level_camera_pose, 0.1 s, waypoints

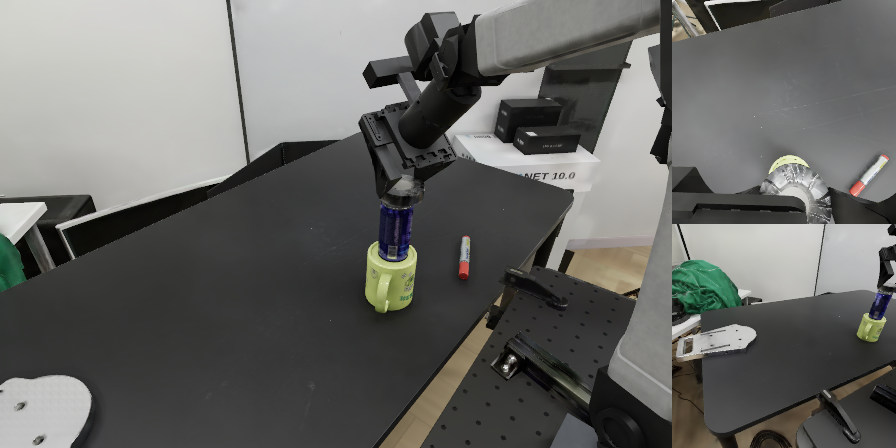R 99 314 578, -33 77 54, 85 0 52, 68. Camera 540, 0 55 83, 100 0 0
R525578394467577554585500552068

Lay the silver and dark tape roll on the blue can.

R524581394467577554585500553028
